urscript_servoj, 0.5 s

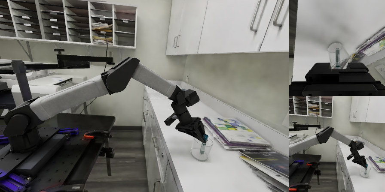R joints 20 158 131 -35 22 -111, 621 123 110, 54 -20 -82, 72 62 31, 13. Camera 338 -290 431, 3 95 -32, 100 0 7
servoj([0.3569, 2.7564, 2.2831, -0.6130, 0.3841, -1.9377])
rq_move(211)

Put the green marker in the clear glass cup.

servoj([0.3550, 2.7105, 2.2709, -0.6073, 0.3805, -1.9374])
rq_move(142)
